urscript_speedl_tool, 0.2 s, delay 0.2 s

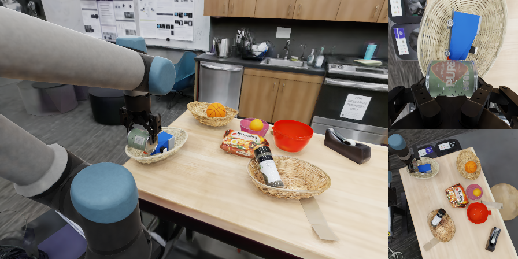R -162 372 618, 0 100 0, 91 0 -42, 74. Camera 467, 1 48 88, 100 -2 0

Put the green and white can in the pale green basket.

speedl(in_tool([0.000, 0.000, 0.000, 0.00, 0.00, 0.00]), a=5)
rq_move(154)
